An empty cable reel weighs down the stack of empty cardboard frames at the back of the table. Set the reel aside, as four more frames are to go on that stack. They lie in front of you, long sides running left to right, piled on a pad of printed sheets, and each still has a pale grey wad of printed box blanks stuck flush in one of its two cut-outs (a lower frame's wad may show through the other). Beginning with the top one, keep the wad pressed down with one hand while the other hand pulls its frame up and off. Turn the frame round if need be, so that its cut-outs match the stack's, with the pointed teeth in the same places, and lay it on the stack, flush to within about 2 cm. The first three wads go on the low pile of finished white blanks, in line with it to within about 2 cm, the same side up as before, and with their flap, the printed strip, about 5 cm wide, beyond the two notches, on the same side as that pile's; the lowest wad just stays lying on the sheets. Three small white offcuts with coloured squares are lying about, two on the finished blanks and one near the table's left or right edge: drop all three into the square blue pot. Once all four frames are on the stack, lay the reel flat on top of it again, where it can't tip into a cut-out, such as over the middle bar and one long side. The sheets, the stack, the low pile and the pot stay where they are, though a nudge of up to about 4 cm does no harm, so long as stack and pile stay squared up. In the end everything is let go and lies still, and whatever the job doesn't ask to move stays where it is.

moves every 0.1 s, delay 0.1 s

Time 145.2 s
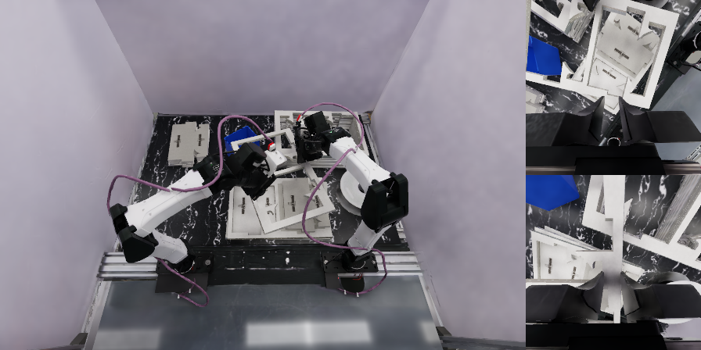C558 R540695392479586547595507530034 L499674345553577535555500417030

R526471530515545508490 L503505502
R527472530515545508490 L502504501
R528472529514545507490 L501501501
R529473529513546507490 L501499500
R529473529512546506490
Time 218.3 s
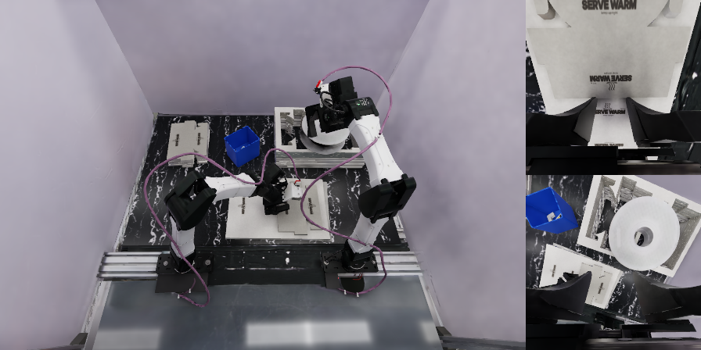C558 R551665403478578559594501534087 L515729352554584499500499400060

L502498501
L501499501
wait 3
L495493501
L489486500
L476472500
L463459499
L450448498
L441448496
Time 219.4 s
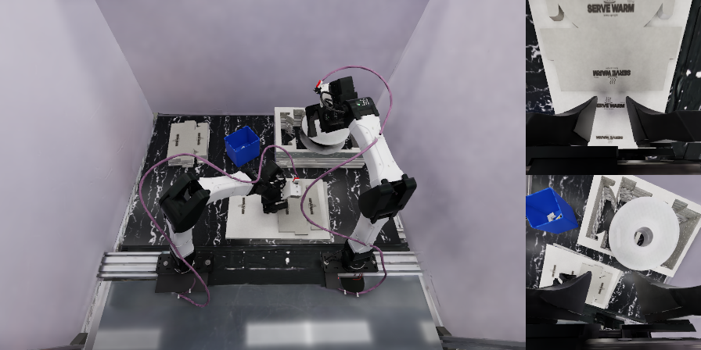C558 R551665403478578559594501534087 L513722353556583501501501400060

L442460490497502503500
L446472486495503505500
L458484484494504505500
L467489485495504504500
L478493487496503503500
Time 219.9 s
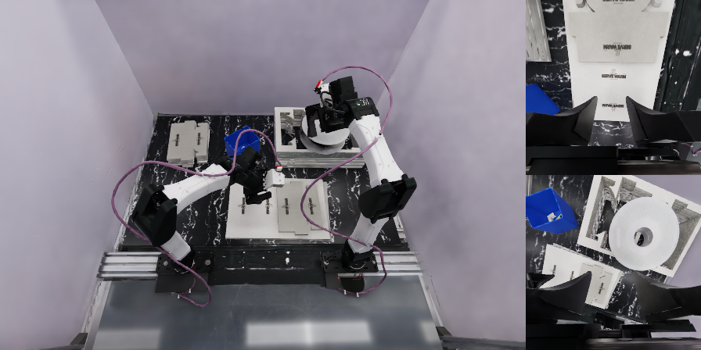C558 R551665403478578559594501534087 L497707354556583503503502400060

L485495489497503502500
L489496491497502501500
L490496493498502500500
L491496494
L491496494
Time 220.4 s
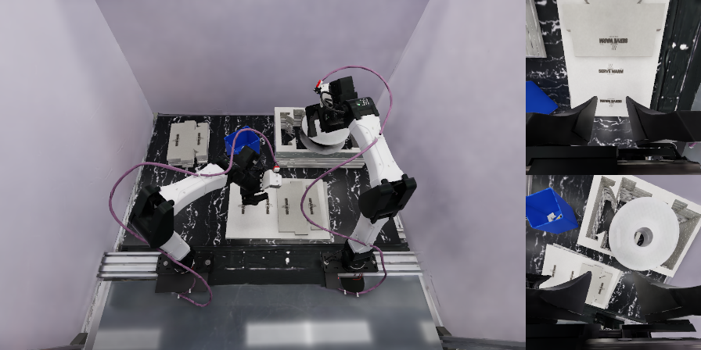C558 R551665403478578559594500534087 L495706353555584501501501400060

L492496495
L494499495
L496501496
L498503498
L499504499
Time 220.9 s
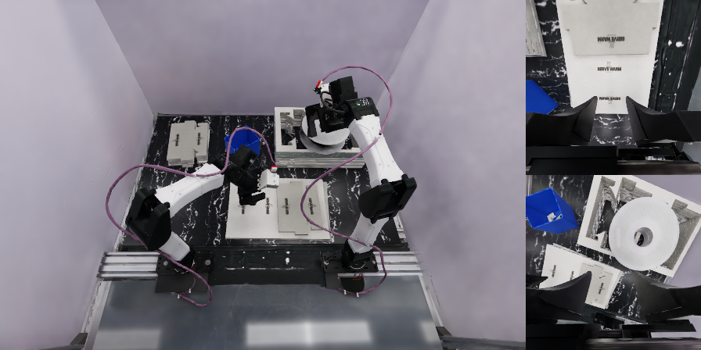C558 R551665403478578559594500534087 L493704352555583500500500400060

L499503499
L500503500
L500503500
L500503500
L499503500
L500503500
L500503500
L500503500
L500503500
L500503500
L500502500
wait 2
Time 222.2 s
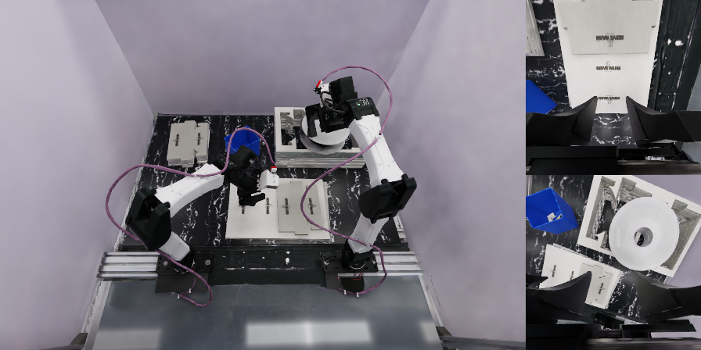C558 R551665403478578559594500534087 L493705351555583499499500400060

hold
hold
hold
hold
hold
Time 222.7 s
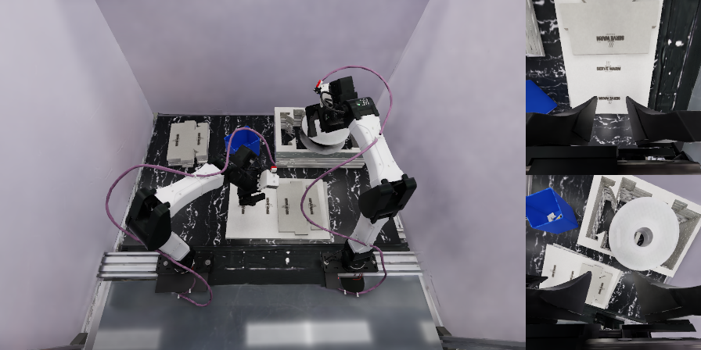C558 R551665403478578559594500534087 L493705352555583500499500400060

hold
hold
hold
hold
hold
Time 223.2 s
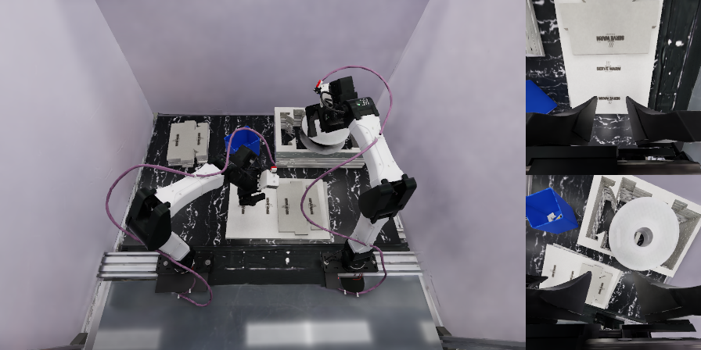C558 R551665403478578559594500534087 L493705352555583500499500400060

done
